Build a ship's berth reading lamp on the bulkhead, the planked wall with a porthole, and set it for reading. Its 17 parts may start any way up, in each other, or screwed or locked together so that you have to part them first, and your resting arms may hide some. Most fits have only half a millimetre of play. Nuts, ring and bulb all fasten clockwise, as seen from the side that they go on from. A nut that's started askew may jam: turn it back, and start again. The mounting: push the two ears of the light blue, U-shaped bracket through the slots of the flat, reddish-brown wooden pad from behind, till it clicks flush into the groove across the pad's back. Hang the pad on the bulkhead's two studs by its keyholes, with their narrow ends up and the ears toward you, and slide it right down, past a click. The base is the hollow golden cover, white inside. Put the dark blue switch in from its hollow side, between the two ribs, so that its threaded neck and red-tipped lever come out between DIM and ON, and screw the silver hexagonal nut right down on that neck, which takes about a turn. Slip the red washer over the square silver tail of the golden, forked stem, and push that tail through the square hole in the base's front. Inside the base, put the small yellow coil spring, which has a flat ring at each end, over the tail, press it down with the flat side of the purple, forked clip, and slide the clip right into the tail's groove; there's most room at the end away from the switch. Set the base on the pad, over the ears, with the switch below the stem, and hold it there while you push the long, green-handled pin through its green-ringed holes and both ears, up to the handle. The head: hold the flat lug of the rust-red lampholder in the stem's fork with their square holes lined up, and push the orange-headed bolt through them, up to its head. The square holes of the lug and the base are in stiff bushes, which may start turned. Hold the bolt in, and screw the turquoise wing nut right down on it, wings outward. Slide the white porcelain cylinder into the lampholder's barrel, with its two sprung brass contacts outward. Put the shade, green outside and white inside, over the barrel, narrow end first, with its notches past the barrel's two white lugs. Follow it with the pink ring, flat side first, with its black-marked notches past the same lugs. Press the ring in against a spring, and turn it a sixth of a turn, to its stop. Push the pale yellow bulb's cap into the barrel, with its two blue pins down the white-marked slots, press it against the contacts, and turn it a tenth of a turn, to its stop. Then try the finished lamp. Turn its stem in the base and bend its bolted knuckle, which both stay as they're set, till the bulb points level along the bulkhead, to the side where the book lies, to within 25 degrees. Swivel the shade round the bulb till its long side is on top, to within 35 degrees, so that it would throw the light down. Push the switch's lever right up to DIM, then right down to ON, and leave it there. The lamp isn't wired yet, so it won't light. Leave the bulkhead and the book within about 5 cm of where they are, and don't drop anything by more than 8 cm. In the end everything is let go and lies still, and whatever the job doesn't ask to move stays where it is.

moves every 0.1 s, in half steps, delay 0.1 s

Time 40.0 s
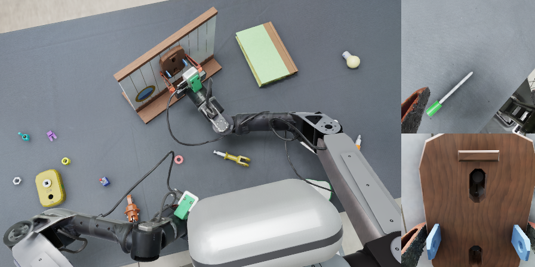C574 R481716364438488578578499562082 L494732254538589524582479447089

R500500500
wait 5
R500500500500500500514
R500500500500500500509
R500500498500500500507
R505490503
